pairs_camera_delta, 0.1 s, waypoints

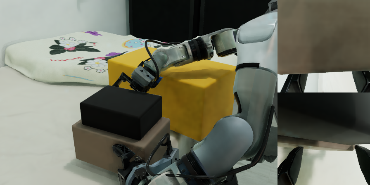R -48 41 818, -63 76 -12, -77 -63 9, 78. L -45 150 677, -48 -24 84, 14 93 34, 58. Camera 941, -2 -91 -42

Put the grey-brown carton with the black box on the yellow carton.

R: position x=-8 y=-51 z=-37 rotation rx=-14.2 ry=-8.7 rz=+7.8 grip=+1 | L: position x=-10 y=-61 z=-3 rotation rx=+3.8 ry=+6.0 rz=+3.4 grip=-1
